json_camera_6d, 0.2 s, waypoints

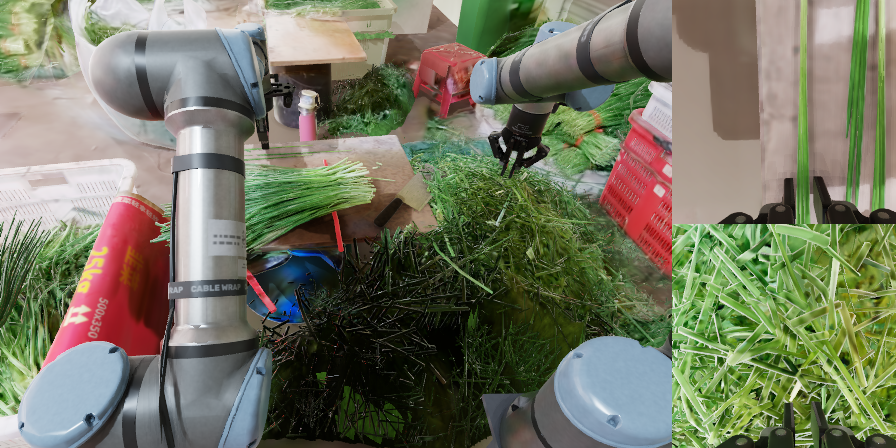R 410 -125 941, -1 72 69, 83 39 -40, 15. L -208 -236 1162, 0 72 70, 14 69 -71, 17. Camera 658, 0 -72 -69
{"right": {"position": [0.410, -0.125, 0.941], "rotation": [0.560, -0.569, 0.602, 0.828, 0.390, -0.403], "gripper": 0.015}, "left": {"position": [-0.208, -0.236, 1.162], "rotation": [0.991, -0.094, 0.100, 0.137, 0.689, -0.711], "gripper": 0.017}}

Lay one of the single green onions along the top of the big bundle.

{"right": {"position": [0.410, -0.125, 0.941], "rotation": [0.560, -0.569, 0.602, 0.828, 0.390, -0.403], "gripper": 0.015}, "left": {"position": [-0.208, -0.234, 1.165], "rotation": [0.990, -0.096, 0.101, 0.139, 0.690, -0.711], "gripper": 0.016}}
